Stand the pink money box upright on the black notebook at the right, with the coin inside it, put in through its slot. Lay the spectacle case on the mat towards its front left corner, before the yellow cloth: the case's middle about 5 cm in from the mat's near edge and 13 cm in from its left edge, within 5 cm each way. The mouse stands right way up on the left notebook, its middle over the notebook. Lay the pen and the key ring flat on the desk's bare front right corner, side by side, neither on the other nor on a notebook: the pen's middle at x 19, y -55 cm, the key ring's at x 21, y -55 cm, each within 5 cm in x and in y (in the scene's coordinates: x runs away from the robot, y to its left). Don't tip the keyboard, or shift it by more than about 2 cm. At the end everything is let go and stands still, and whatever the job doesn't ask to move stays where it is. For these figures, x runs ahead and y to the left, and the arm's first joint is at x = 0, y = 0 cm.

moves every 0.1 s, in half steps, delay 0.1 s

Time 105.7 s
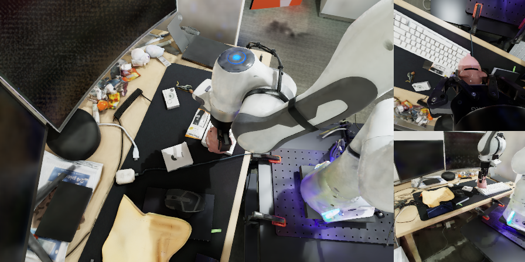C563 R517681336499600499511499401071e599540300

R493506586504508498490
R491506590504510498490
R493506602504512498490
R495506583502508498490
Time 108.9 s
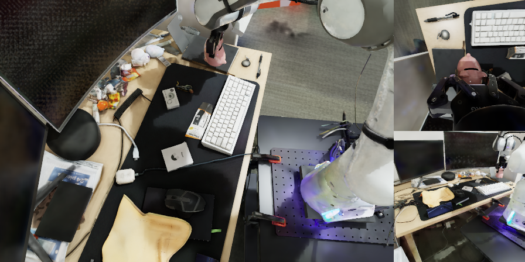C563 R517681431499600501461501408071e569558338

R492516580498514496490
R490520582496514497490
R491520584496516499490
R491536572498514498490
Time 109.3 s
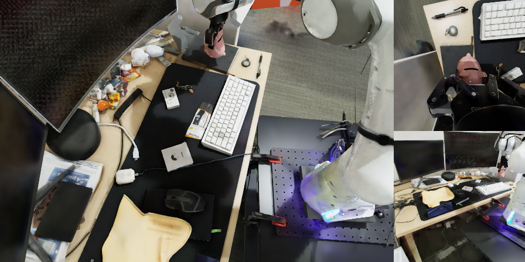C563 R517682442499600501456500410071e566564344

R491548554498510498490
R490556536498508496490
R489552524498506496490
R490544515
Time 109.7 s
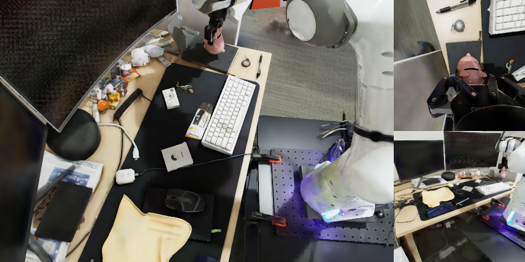C563 R517686448499600501454501411071e564569349

R491536511
R493532509
R493526509
R493526507
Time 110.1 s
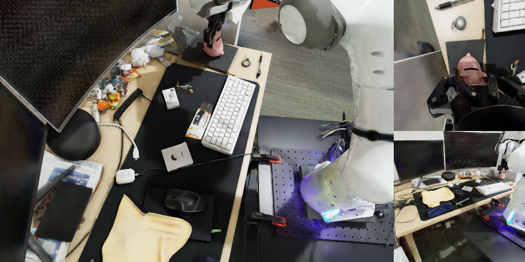C563 R517691449501600500454500411071e562573351

R493528507
R493528505
R491524505
R491520505
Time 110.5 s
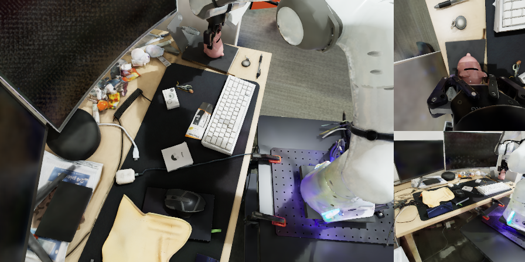C563 R517693449501600500454500411071e561574352

R491514507
R491512507
R491512507
R491512505
R491512505
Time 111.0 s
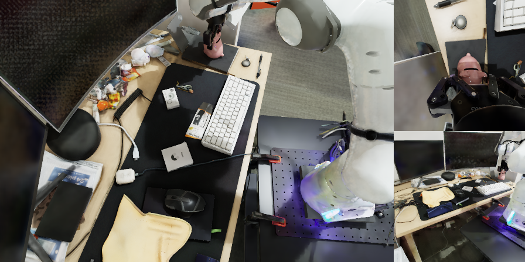C563 R517694450501600500453500412071e561574352

R492510503
R496506502
hold
hold
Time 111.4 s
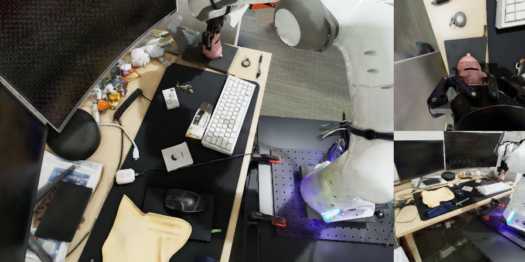C563 R516695450500600500452500412071e561575353

hold
hold
R502500498500498500517
R502500498500498500517
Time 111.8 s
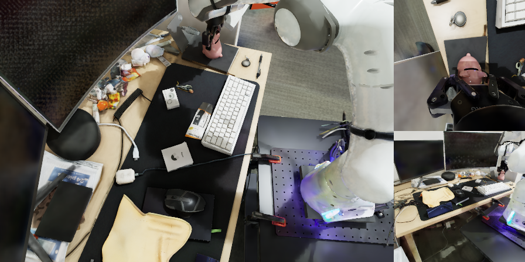C563 R516695450500600500452500412071e561575353

R502500498500498500517
R502500498500498500512
hold
hold
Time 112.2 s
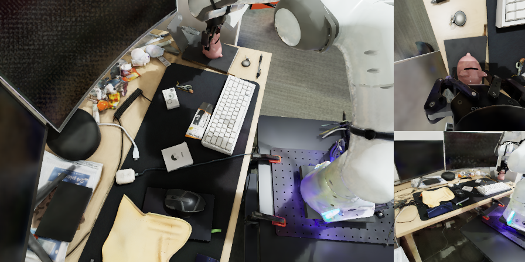C563 R516695450500600500452500412088e561575353

hold
hold
hold
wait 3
R502484498
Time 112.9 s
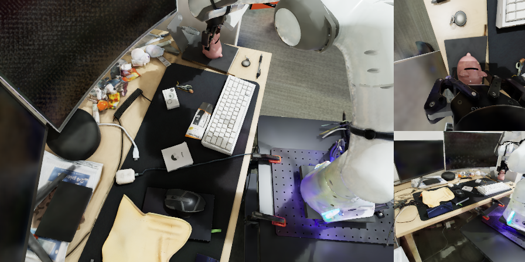C563 R516695450500600500452500412088e561575353

R502466498
R502430498
R502398498
R505374493
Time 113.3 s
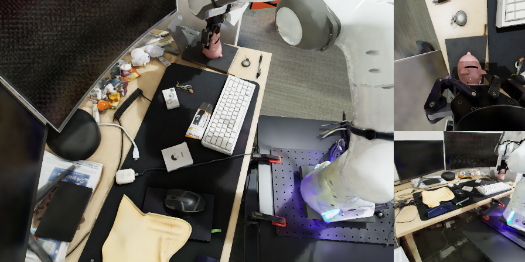C563 R515692451499600501453501412088e562574352

R509364491
R511384491496502497500
R511410491496504497500
R511448491495504495500
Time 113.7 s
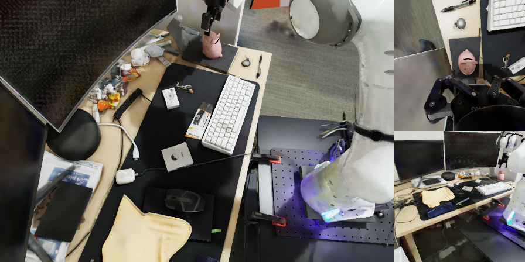C563 R515673451497600501454500411088e565567348

R509476491497504494500
R509490493497504494500
R507494493497504494500
R507494493497504494500
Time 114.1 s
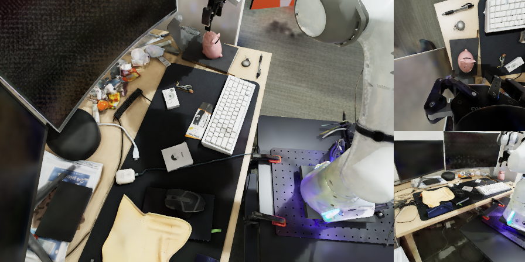C563 R515671451497600501454500411088e566566347

R507494493497504494500
R505492495497504494500
R502492498
R500492500
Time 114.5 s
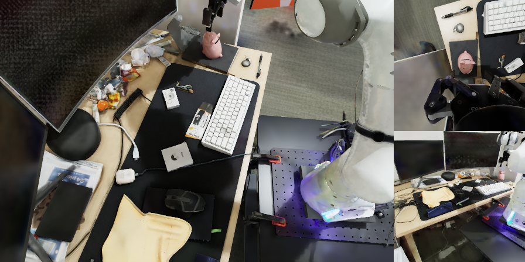C563 R516671450499600500453500412088e566566347

R498496502
hold
hold
hold
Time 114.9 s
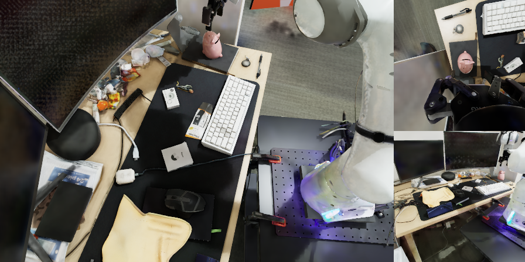C563 R516670450500600500452500412088e566566347

hold
hold
hold
hold
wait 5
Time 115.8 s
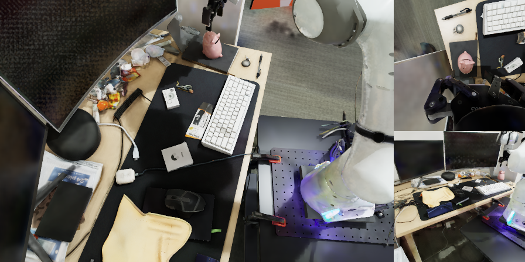C563 R516670450500600500452500412088e566566347

hold
hold
hold
hold
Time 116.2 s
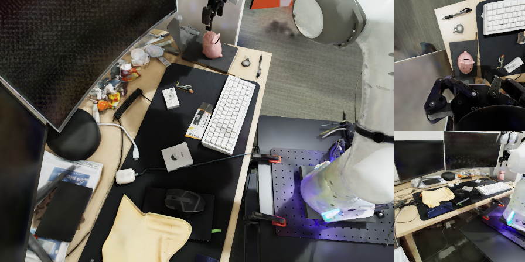C563 R516670450500600500452500412088e566566347

hold
hold
hold
hold
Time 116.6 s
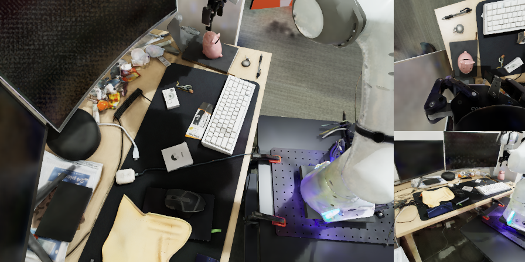C563 R516670450500600500452500412088e566566347

hold
hold
hold
hold
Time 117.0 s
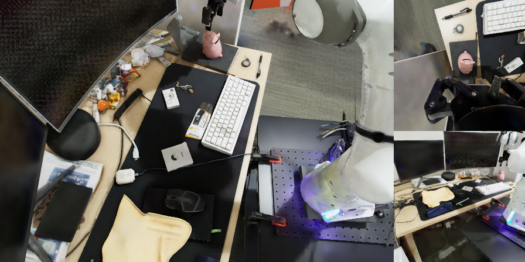C563 R516670450500600500452500412088e566566347

done
